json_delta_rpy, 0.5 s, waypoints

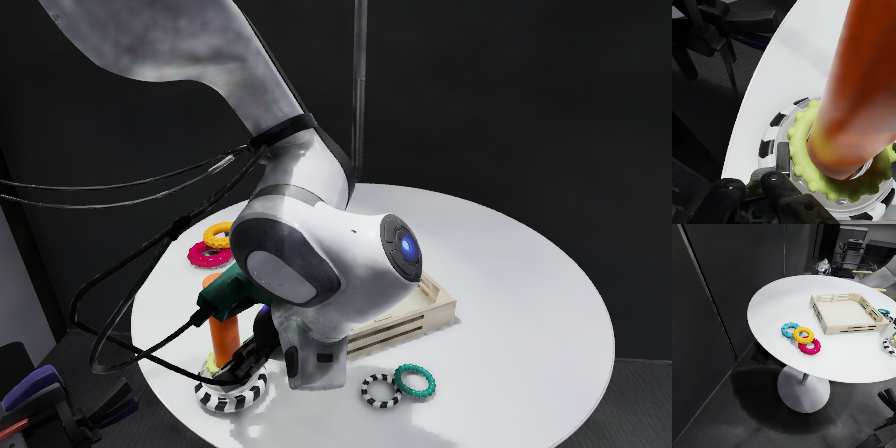R 407 -64 58, -22 63 -74, 94 33 0, 64. Camera 187 -491 533, 61 63 -48, 72 -70 1

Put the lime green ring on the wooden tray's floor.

{"arm": {"position": {"x": -6.6, "y": 1.5, "z": 58.4}, "rotation": {"roll": -0.1, "pitch": 0.3, "yaw": 0.2}, "grip": 0.27}}
